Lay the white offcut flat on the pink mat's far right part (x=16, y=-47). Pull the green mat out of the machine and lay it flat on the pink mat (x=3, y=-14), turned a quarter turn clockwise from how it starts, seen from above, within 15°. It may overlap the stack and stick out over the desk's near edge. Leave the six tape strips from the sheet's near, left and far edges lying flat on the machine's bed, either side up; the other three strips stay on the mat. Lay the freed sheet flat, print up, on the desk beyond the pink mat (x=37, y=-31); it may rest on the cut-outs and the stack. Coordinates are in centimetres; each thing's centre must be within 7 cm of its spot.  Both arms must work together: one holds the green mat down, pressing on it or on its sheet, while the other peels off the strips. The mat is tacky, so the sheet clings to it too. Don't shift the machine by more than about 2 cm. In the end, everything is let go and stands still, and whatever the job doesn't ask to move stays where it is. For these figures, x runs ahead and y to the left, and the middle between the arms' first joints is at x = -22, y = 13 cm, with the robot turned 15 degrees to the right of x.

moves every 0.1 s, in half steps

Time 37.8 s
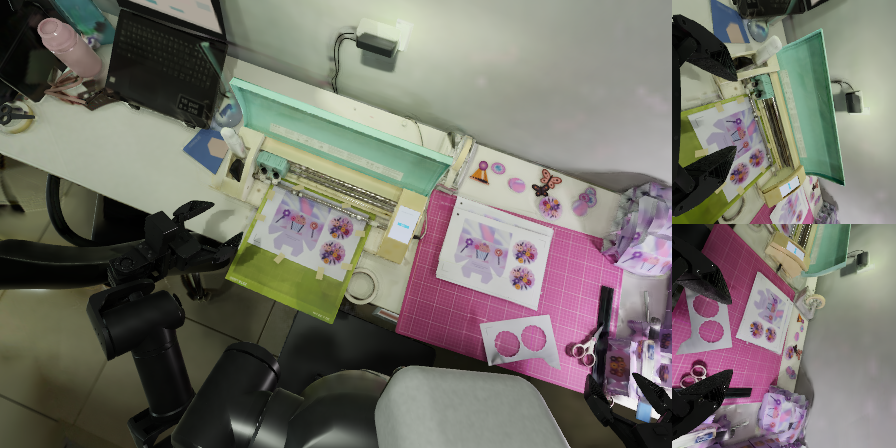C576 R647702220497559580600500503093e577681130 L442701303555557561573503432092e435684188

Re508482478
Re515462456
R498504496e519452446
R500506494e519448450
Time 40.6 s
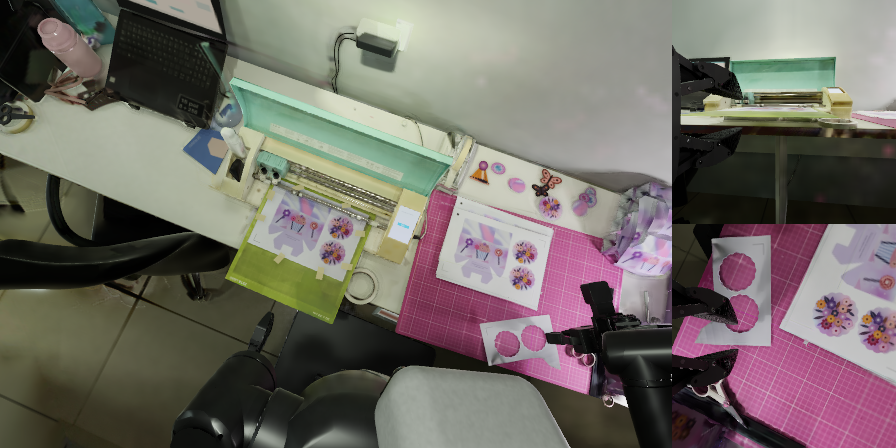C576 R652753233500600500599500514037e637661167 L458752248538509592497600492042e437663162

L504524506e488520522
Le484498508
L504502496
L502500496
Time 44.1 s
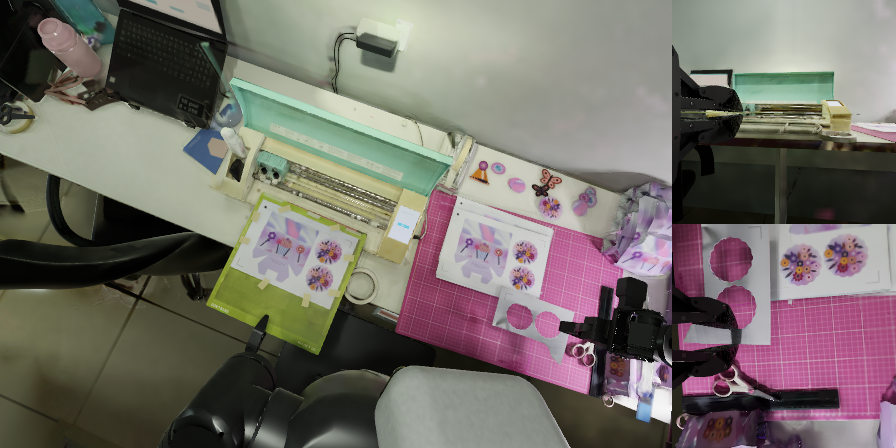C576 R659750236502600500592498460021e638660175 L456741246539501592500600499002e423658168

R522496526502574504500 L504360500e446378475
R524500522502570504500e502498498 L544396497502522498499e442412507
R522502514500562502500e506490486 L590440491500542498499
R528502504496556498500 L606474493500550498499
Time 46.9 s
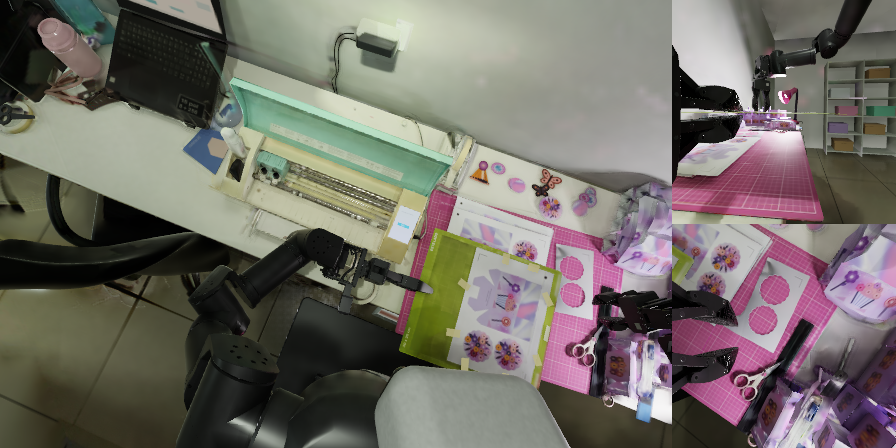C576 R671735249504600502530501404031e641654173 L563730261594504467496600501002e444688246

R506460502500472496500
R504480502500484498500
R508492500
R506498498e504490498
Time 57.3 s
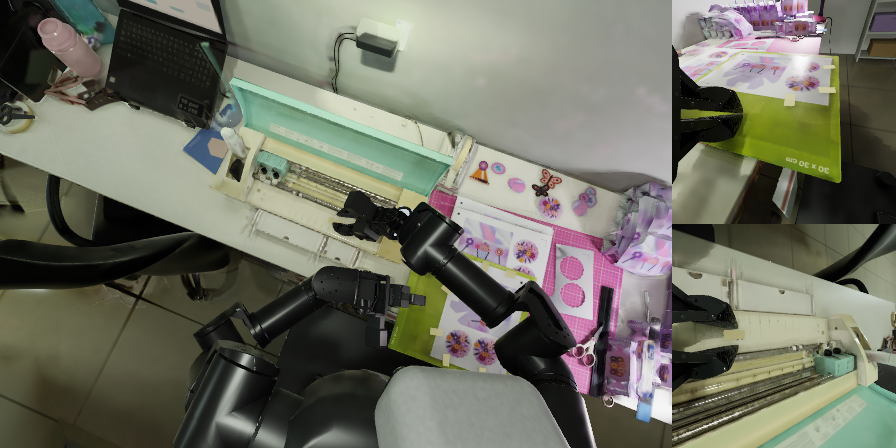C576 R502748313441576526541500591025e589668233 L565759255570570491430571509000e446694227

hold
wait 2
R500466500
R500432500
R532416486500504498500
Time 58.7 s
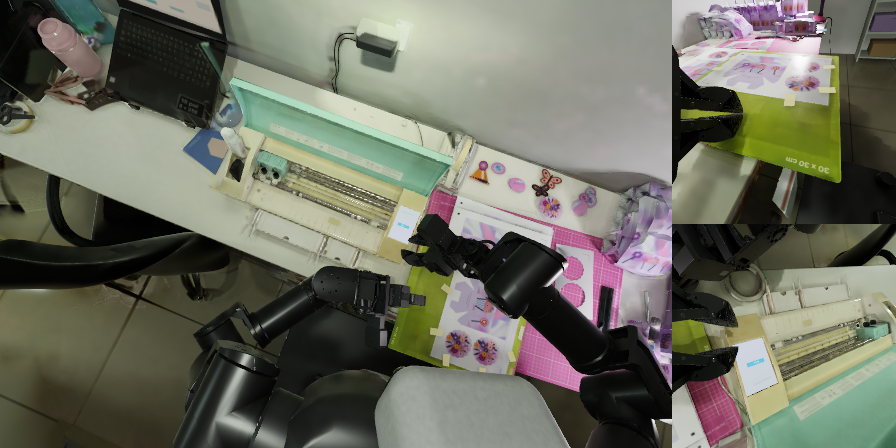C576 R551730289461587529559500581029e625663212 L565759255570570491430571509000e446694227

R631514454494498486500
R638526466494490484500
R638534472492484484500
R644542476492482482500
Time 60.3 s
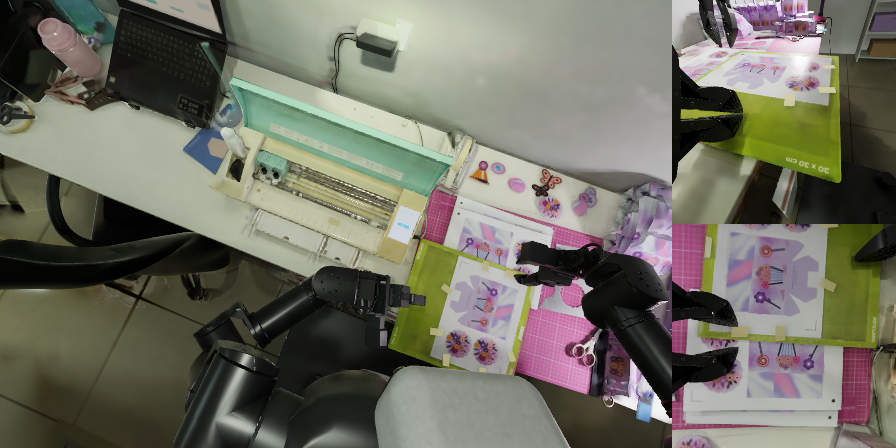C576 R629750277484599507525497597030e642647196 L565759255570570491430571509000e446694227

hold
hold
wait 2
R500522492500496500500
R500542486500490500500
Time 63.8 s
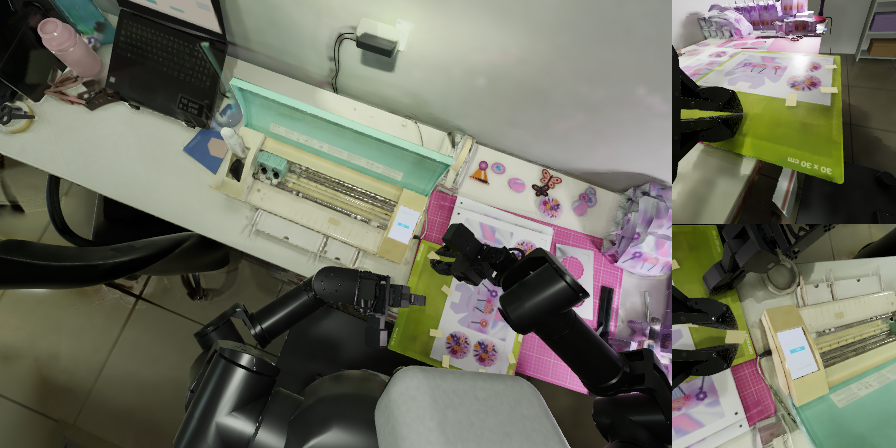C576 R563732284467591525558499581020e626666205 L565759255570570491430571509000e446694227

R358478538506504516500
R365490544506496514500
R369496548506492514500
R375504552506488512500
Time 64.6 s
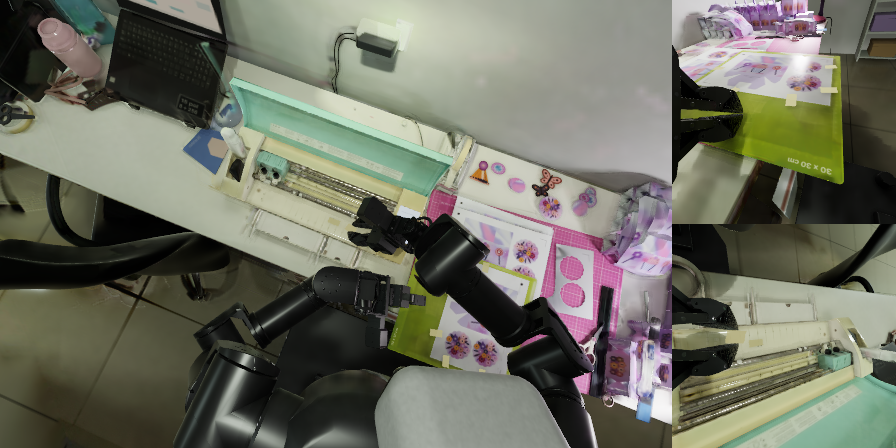C576 R510733303447581527546500589020e595674225 L565759255570570491430571509000e446694227

R411524541504488506500
R448544525502492504500
R476558512
R498570502
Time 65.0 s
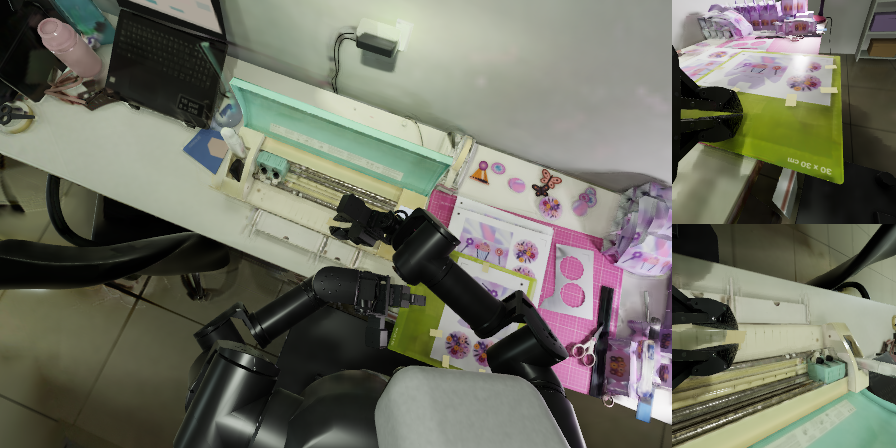C576 R500742308444579526541499591020e586674228 L565759255570570491430571509000e446694227

R498566500
R502538502498500500514
R502512502498500500509e500494506
R498494504500500500506
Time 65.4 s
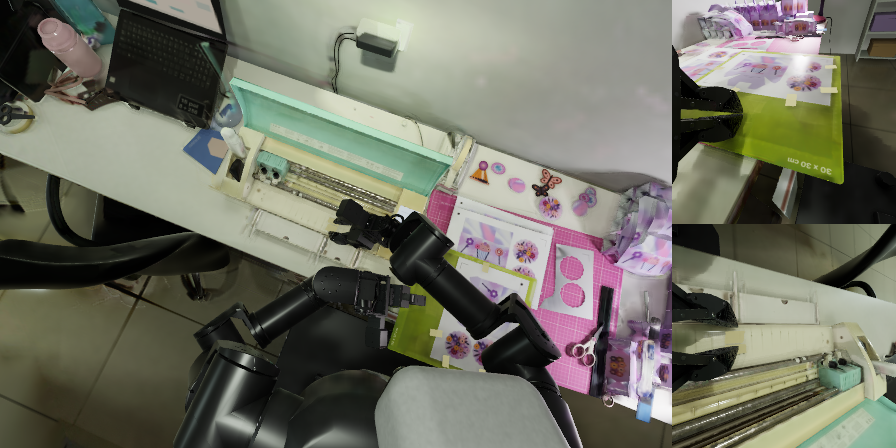C576 R500749307444579525541501591028e585675227 L565759255570570491430571509000e446694227

R500494506
R500494504
R498494504
R498494504
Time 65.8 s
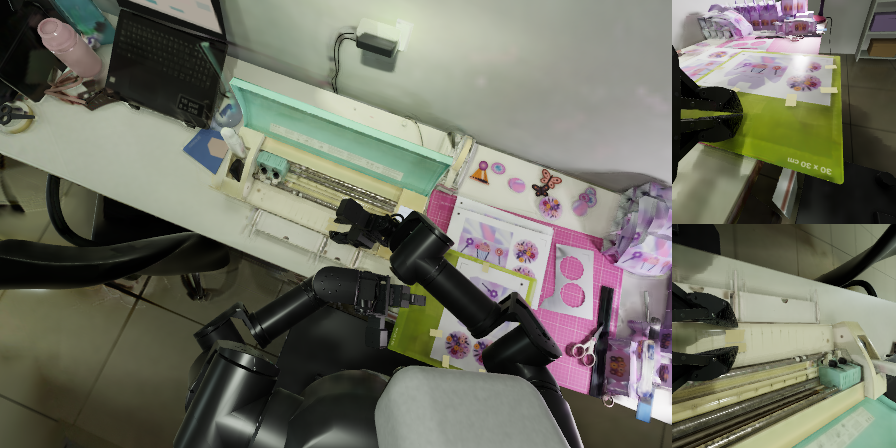C576 R500749308444579525541500591028e585675228 L565759255570570491430571509000e446694227

R498496502
hold
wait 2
R500466500
R500434500 L500502500
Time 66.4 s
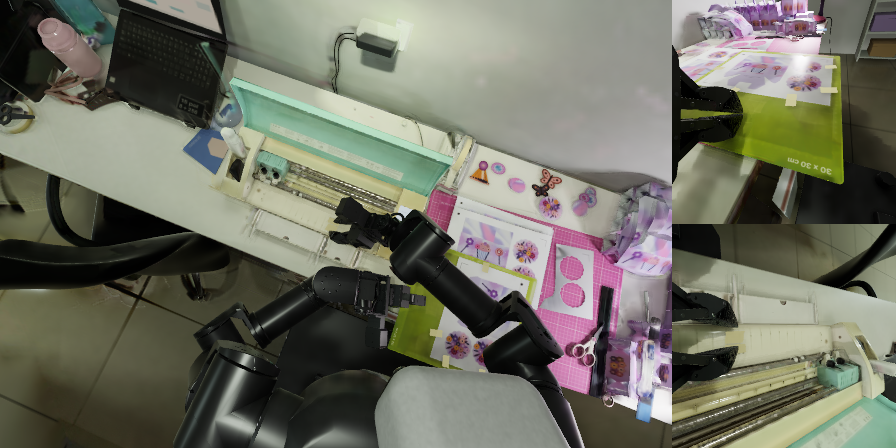C576 R500745307444579524541501591028e586674228 L565759255570570491430571509000e446694227

R530416494502504500500
R562422479500508496500
R600452467498512492500
R613472458496514492500
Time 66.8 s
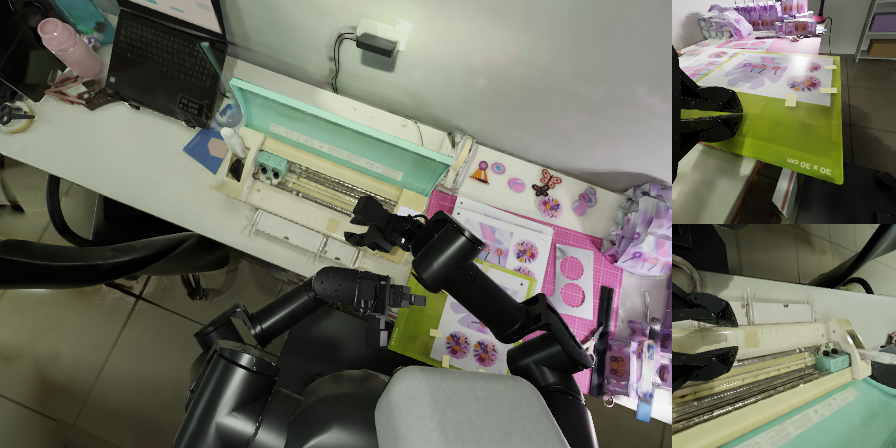C576 R514732302449582527547501588028e597673225 L565759255570570491430571509000e446694227

R629490450494518490500
R625488448494516490500
R625490450494518490500e571494447
R627492452494520490500
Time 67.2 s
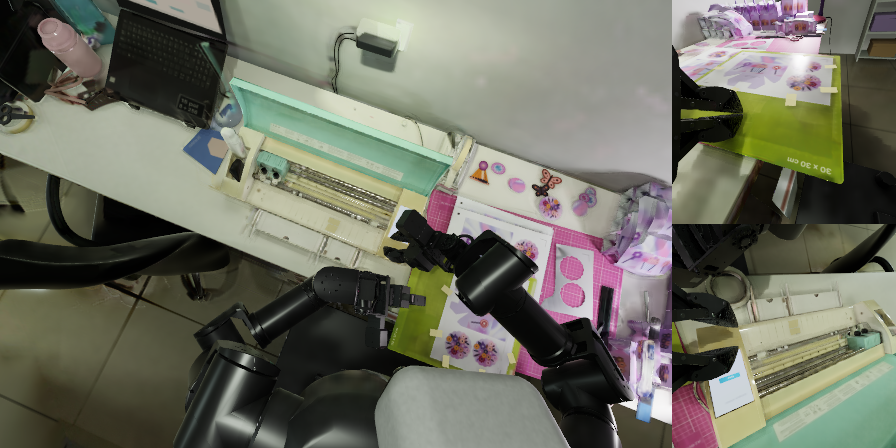C576 R540730291459587528558501581028e612673215 L565760255570570491430571509000e446694227

R631502458492530490500
R632510464490538490500
R624524470488548494500
R626532482486558494500
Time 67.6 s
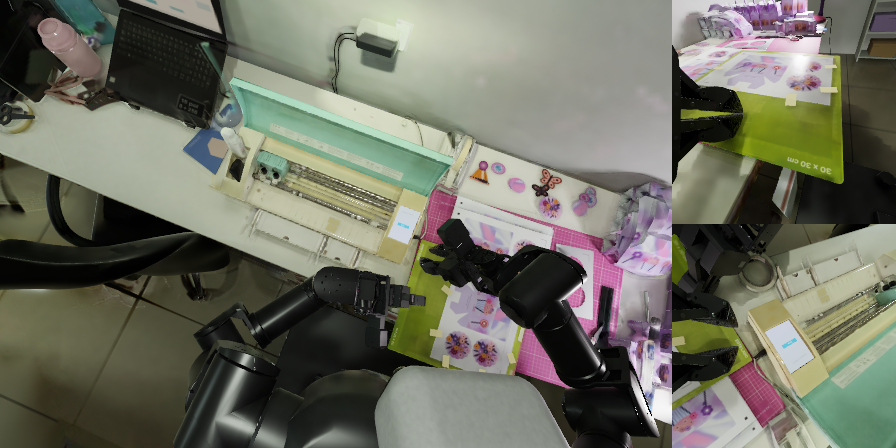C576 R564733284473591531578502562028e619673205 L565760255570570491430571509000e446694227

R630542486484566494500
R632546490482570494500e504512470
R628550486482570494500
R620552486482568496500
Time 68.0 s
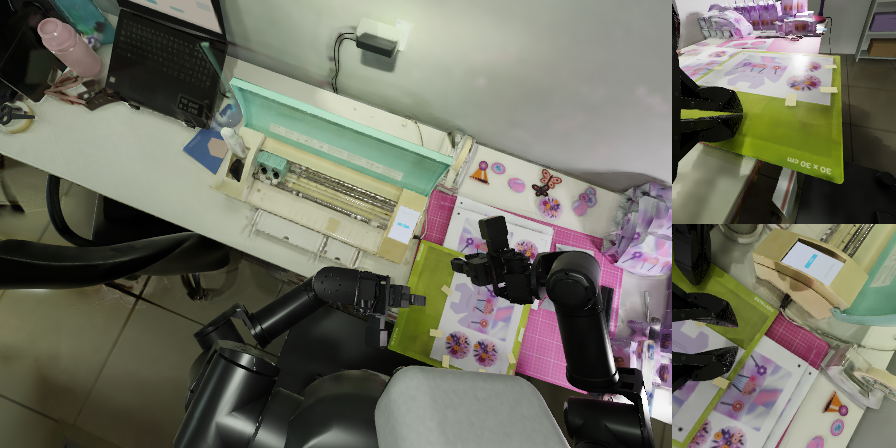C576 R589741283492595530598502520028e620675200 L565760255570570491430571509000e446694227

R602550485484562498500e506504478
R602546487484560496500e522488484
R594540483486548494500
R572532487490538496500
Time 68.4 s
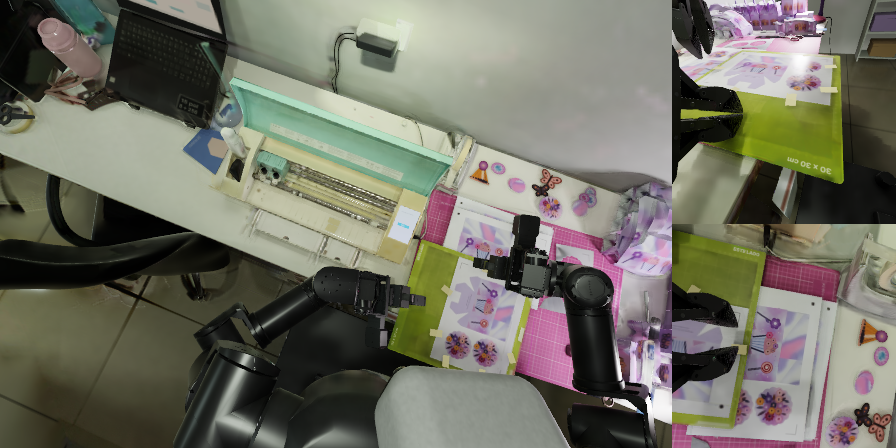C576 R608749281504598522598500482028e621675197 L565760255570570491430571509000e446694227

R538518491494520498500
R514508494496506500500
hold
hold
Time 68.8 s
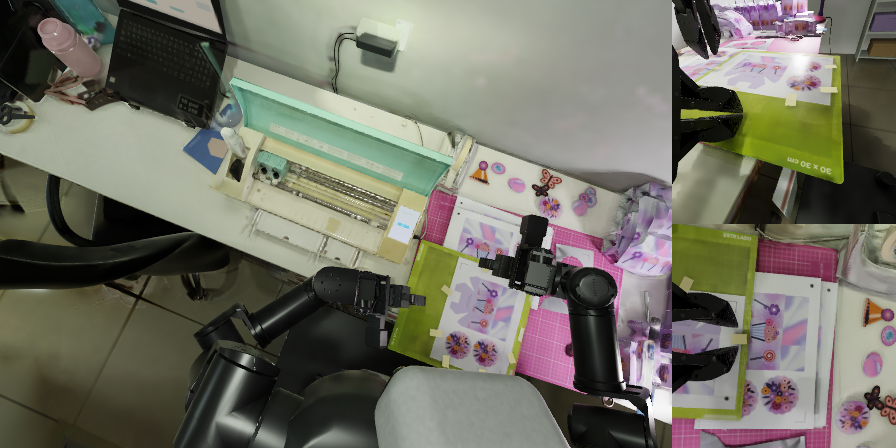C576 R611750280505598520597500476028e621676197 L565760255570570491430571509000e446694227

hold
hold
R504524496500504500500
R508544494500506500500 L500502500
R504542490
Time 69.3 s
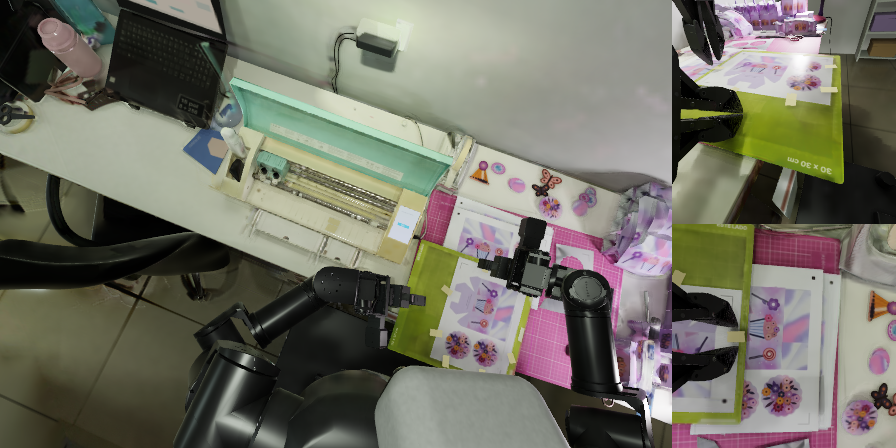C576 R612755280506598520596499474028e621676196 L565760255570570491430571509000e446694227

R500530494
R498516500500502500485
R500506498500502500485e506494500
R500504496500500500488e508494500
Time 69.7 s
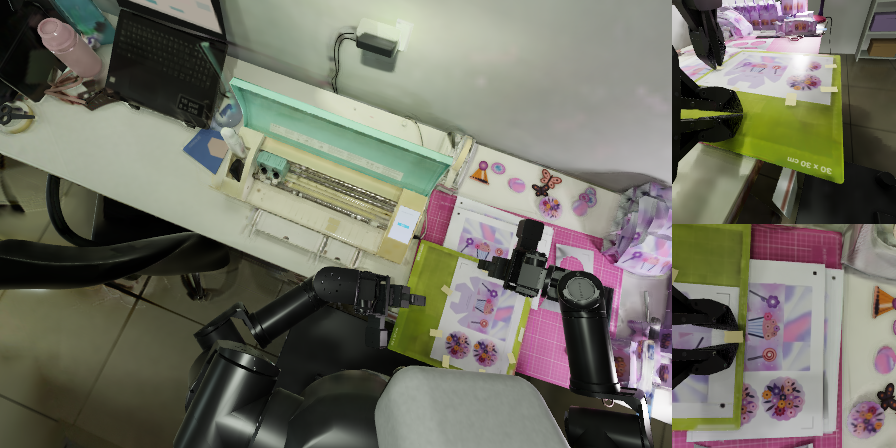C576 R612758280506598520596500472018e621677196 L565760255570570491430571509000e446694227

R500504494498498500495
R500504496
R500504496
R500504496500500500506
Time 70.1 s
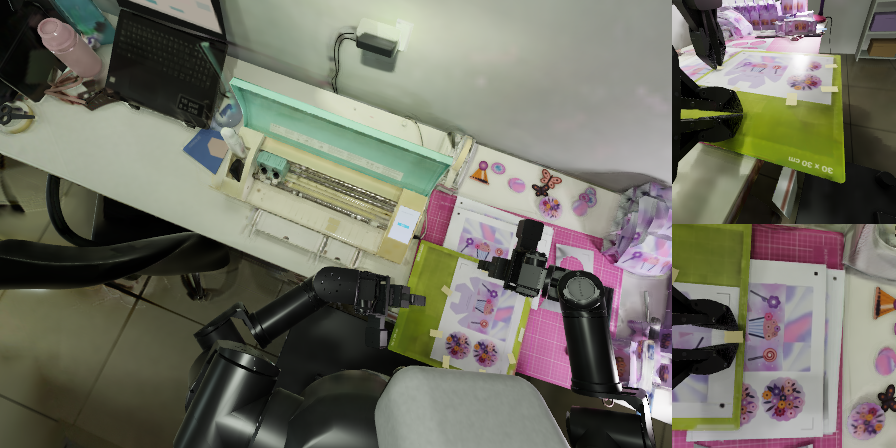C576 R612758280506598520596500473018e621676196 L565760255570570491430571509000e446694227

R500504496
R500502496
hold
hold
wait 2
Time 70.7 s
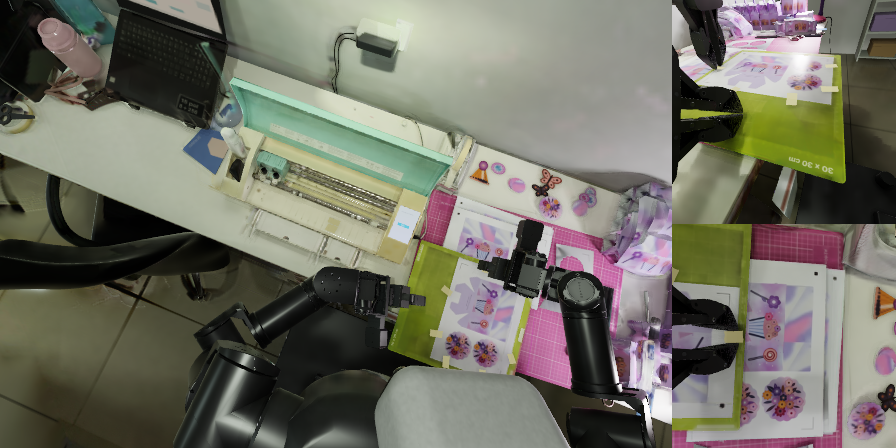C576 R612758280506598520596500473018e621676195 L565760255570570491430571509000e446694227

R500488498 L498504500
R500474498 L494508500
R498446504 L494508500
R496422510502496500500 L494506500
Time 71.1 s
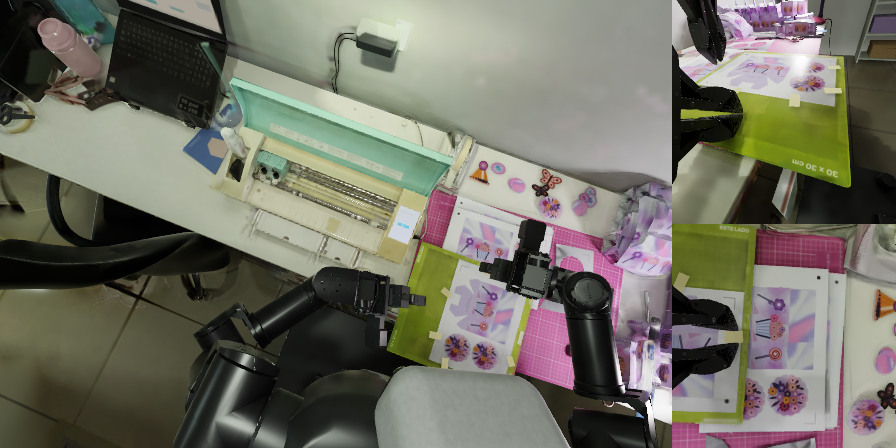C576 R611752278505598518596499474017e622675195 L565760255571570491431572509000e446694227

R456426519508472502500 L494506500
R416438523512448502500e520472524 L494506500
R390450521512436504500e516470534 L496504500
R394454519512434500500 L498500500
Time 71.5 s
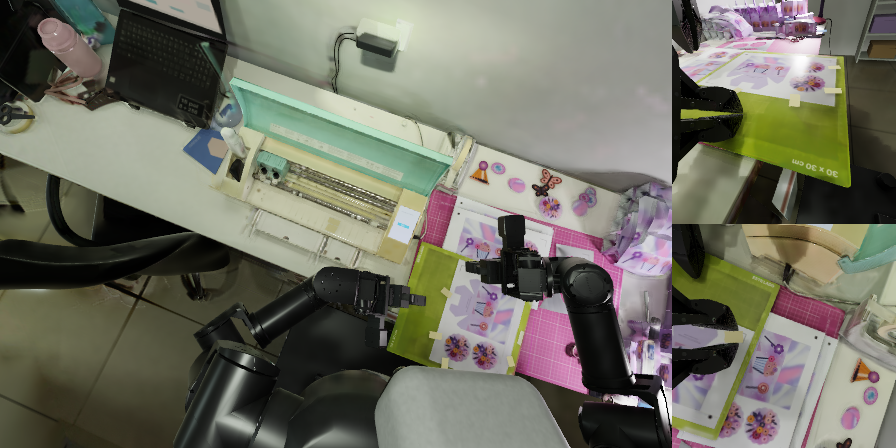C576 R594742280495597523599502510017e624671200 L565760255571570491431572509000e446694227

R392456521512436502500
R382454524514434504500
R382454526514434504500e503460556
R380454524514434504500e511440564
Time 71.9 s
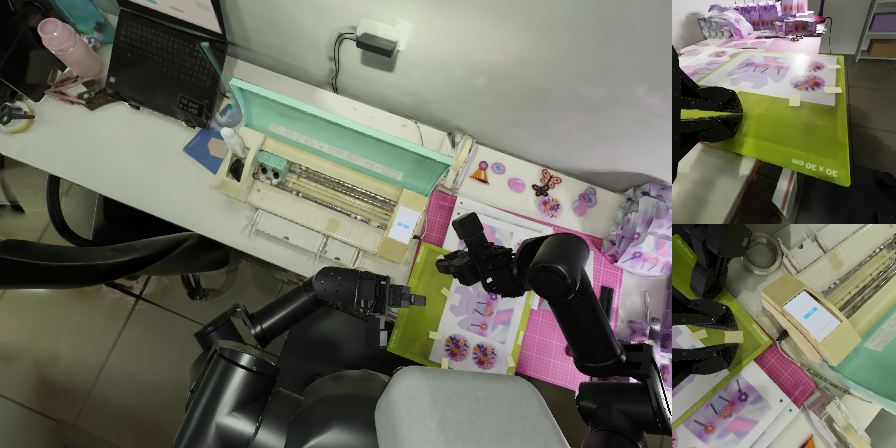C576 R570735283480595525584504554017e622666211 L565760255571570491430571509000e446694227

R376462534514438504500
R371472544514442504500
R365484556514454506500
R371496564512464506500
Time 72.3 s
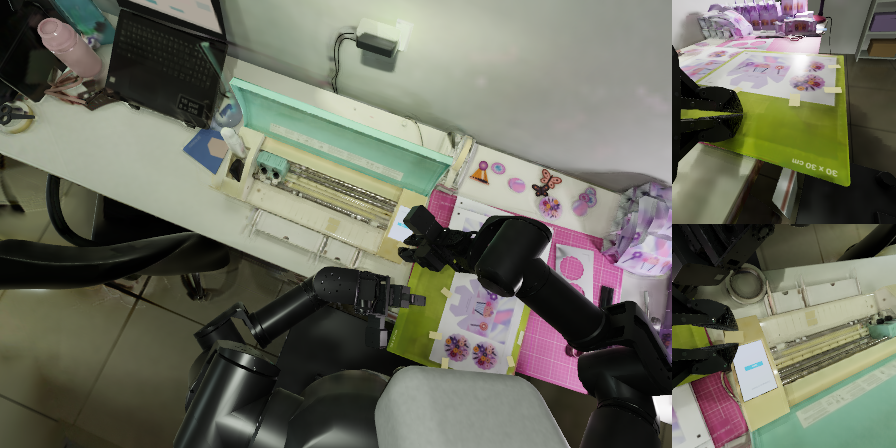C576 R543731292466591523559502581017e617657225 L565760255570570491430571509000e446694227

R375504570508472508500
R377506574508476508500
R393516567508482508500
R405524559506484508500
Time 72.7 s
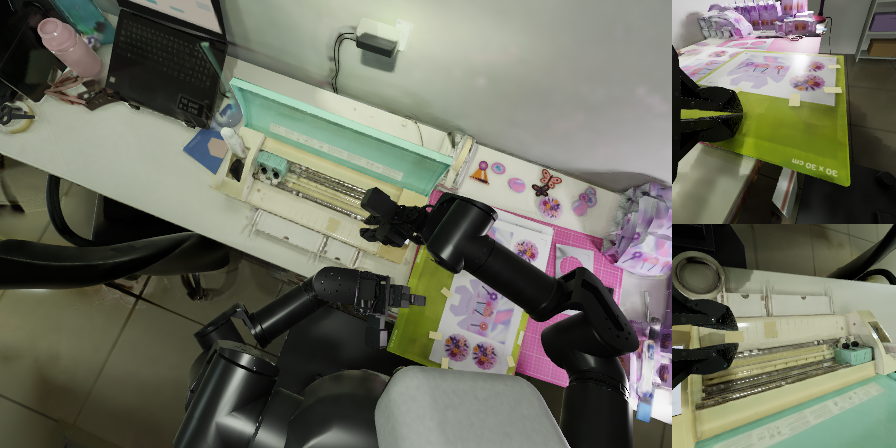C576 R518734305456587521544501590017e602655237 L565760255570570491430571509000e446694227

R445544539504490504500
R474558520
R496570506
R494566500
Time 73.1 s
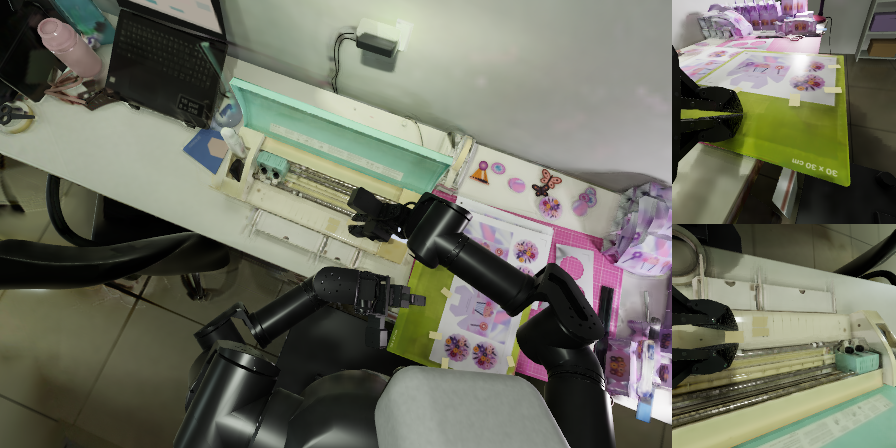C576 R513746309455587521542500591017e594658238 L565760255570570491430571509000e446694227

R498536500500498500514
R496508500500498500509
R494492508502500502506e496506498
R494492508e496506498
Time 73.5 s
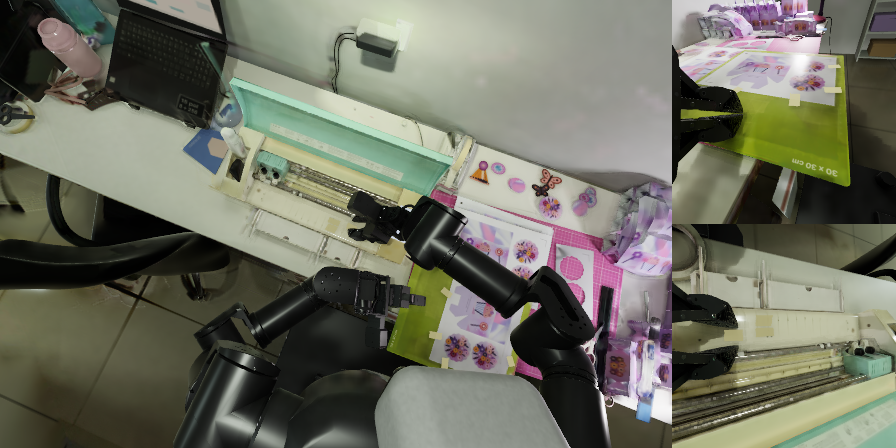C576 R513750309455587521541500591026e592660238 L565760255570570491430571509000e446694227

R494492504
R496492504
R496494504
R498496502
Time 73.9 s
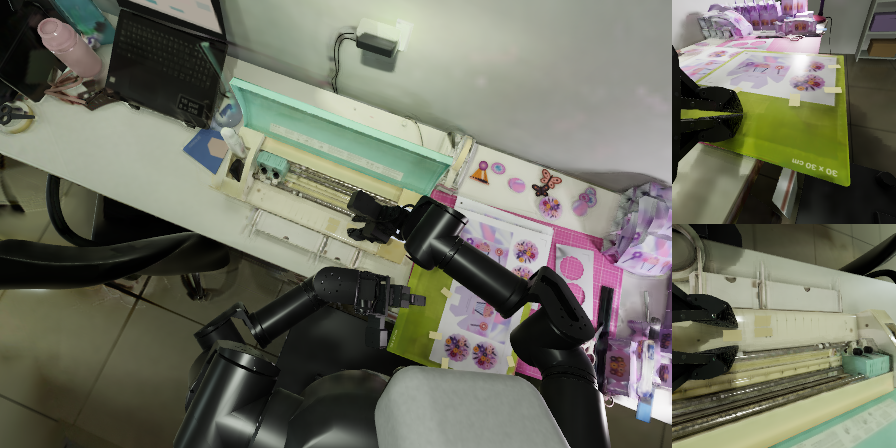C576 R513750309454586521542500591026e592660238 L565760255570570491430571509000e446694227

R498496502
hold
hold
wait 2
R502466500
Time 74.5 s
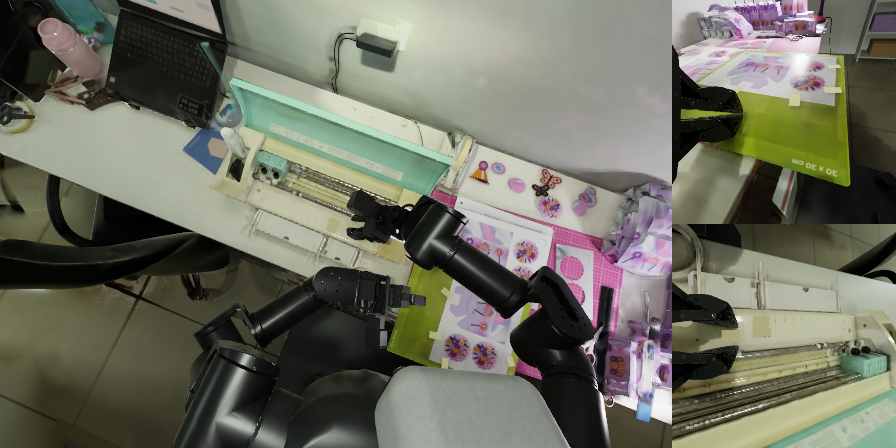C576 R513749309454587521542500591026e593660238 L565760255570570491430571509000e446694227

R502432500 L500502500
R528412492500504498500
R556416473498510494500
R593444455496516492500
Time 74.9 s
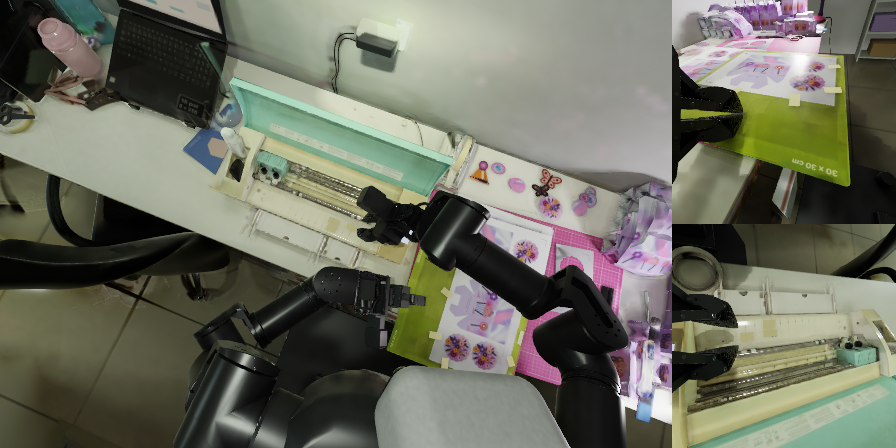C576 R522734304459589521546501589026e602656236 L565760255570570491430571509000e446694227

R607466441496518492500
R621488430494520490500
R615488428494518492500
R613502428494516490500
